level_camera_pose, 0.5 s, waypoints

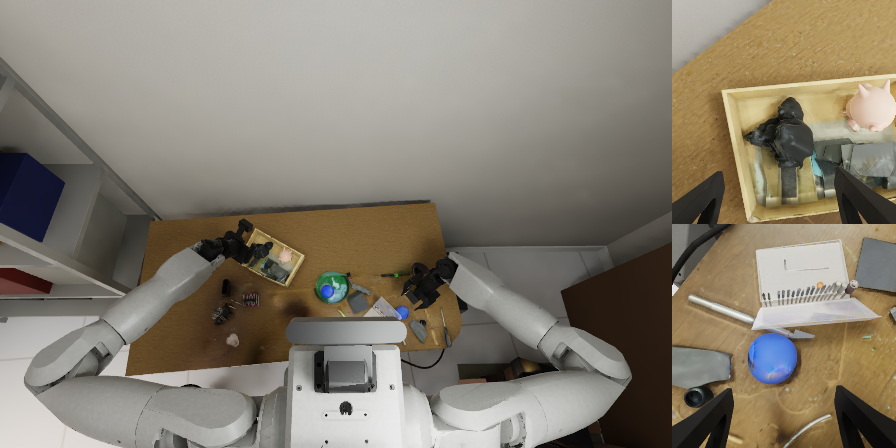R 274 1225 285, -44 83 -33, -61 -1 79, 63. L -302 1169 471, 32 83 46, 81 0 -58, 69. Camera 1315, 1 90 43, 100 -1 0
R569806321456583467439499579063 L425792368532583546581500442069

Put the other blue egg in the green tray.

R571810320454582465439500579063 L422795368532584545582500442070
